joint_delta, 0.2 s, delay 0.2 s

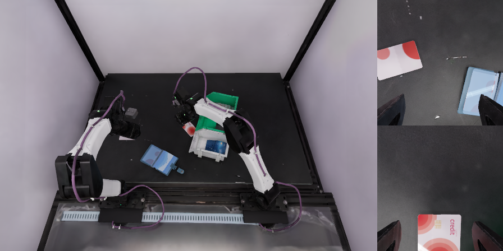R joints 41 134 109 -45 1 2, 403 45 52, 27 22 -94, 63 -77 0, 62. L joints 3 78 55 -51 11 16, 281 284 126, 29 -18 -94, -28 -96 10, 66. Camera -182 -3 965, 51 3 -86, 2 -100 -2

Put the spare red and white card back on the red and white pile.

R499499474511499505501 L500500500500500500499
